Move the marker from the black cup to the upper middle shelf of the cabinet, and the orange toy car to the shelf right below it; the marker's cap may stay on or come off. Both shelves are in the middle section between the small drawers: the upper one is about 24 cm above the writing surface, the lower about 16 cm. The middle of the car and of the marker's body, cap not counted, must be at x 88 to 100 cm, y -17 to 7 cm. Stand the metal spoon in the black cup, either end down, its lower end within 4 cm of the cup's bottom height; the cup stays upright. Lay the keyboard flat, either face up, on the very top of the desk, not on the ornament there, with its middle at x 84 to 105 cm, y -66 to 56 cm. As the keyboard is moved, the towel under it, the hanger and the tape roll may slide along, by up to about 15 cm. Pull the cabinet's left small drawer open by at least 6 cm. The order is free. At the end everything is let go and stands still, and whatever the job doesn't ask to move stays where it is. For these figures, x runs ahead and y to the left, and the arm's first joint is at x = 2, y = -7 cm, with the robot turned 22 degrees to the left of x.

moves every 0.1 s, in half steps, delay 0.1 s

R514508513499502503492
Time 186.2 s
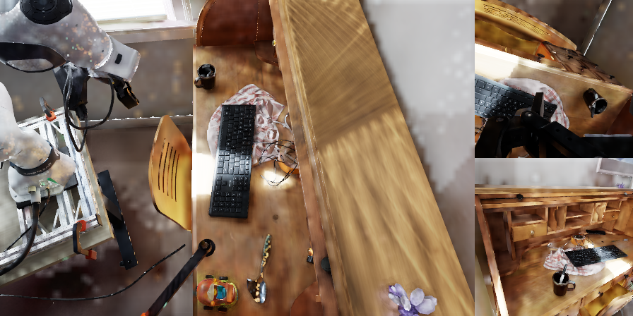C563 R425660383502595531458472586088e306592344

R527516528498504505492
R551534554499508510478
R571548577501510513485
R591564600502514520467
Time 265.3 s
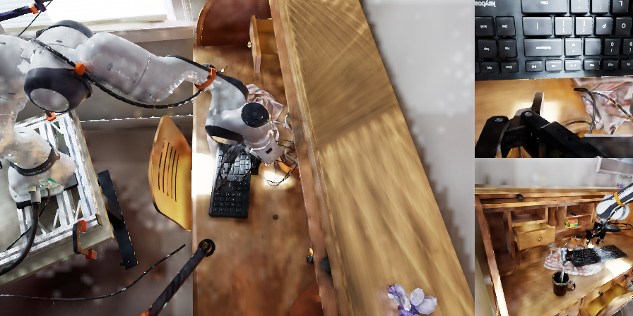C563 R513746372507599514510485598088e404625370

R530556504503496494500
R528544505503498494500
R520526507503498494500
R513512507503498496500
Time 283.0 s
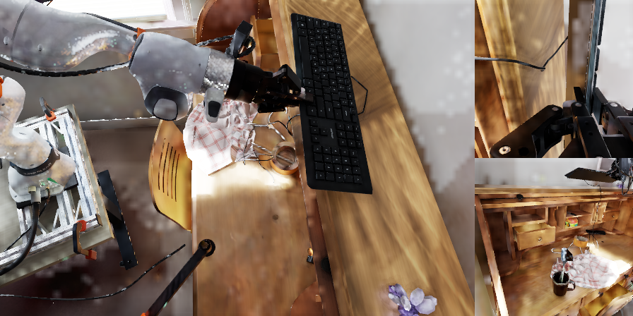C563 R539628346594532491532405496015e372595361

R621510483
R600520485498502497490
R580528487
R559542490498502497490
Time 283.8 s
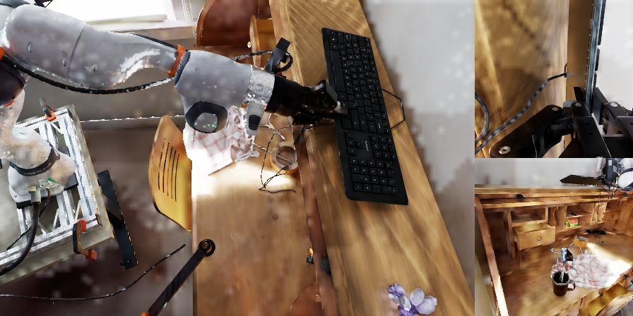C563 R554637344595530490530405497015e388605360

R502522499501500502490
R499514498
R499512498
R499512498
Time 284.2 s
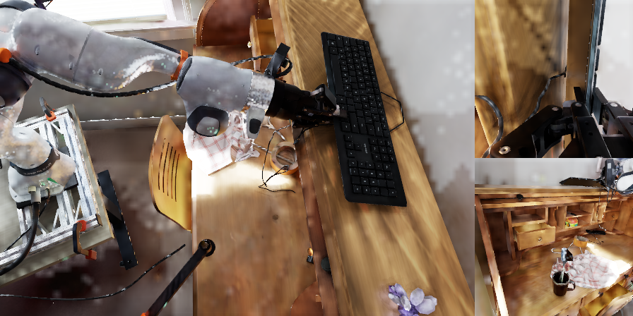C563 R554638344595530490530405497015e389606360

R499512498
R499512498
R499512498
R499510498
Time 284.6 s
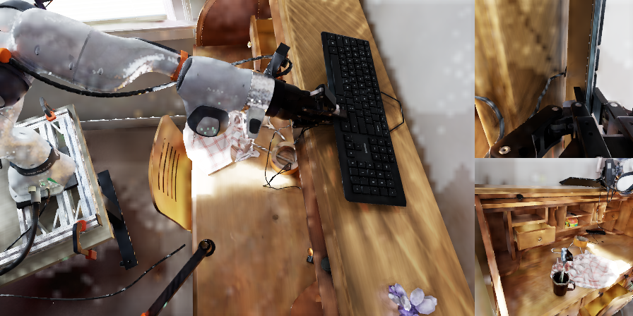C563 R554639344595530491530405497015e389606360

R499508498
R501508497
R501506497
R501506497
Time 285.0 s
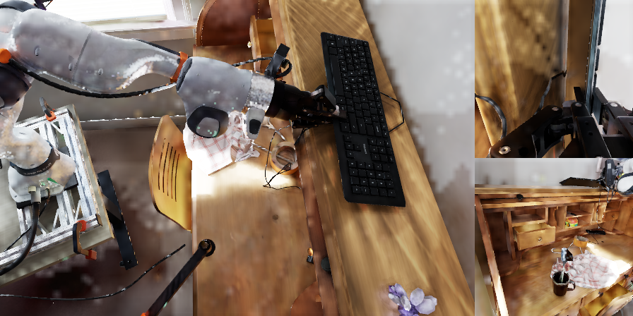C563 R554639344595530491530405497015e389606360

R501506497
R501506497
R501506497
R501506497
R501506497
R501506497
R501506497
R501504497
R501504497
R499504498
R499504498
R499504498
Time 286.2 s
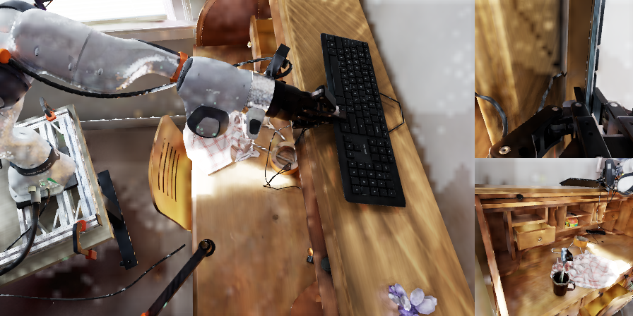C563 R554639344595531491531405497015e389606360

R499504498
R499504498
R499502498499500507514
R499500498501500513513
R501502497501502522520
R504496503500500525514
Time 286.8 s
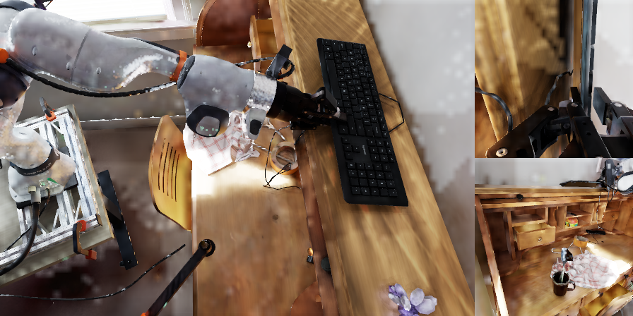C563 R554642343592538490538408495029e388605360

R508490507501500531514
R510492510503500537508
R509490511502500533511
R510490513501500527500
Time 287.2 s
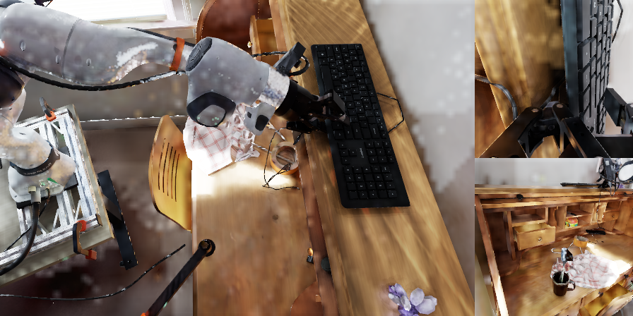C563 R553644341582557489556418491043e387605359

R493490513501498513500
R478490514500496504500
R462492514
R442490514
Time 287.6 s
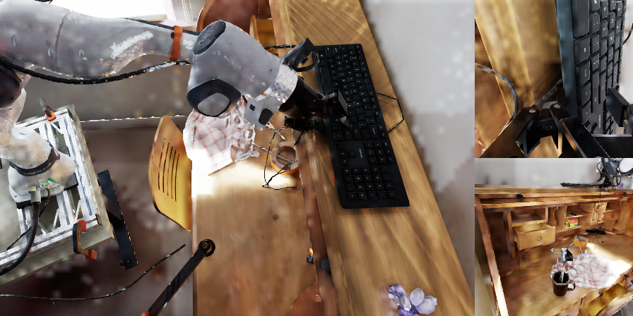C563 R552645341577563488562422490048e386604359

R418486514499494498510
R399484516498494497510
R390480516498494497517
R384482517498494497509
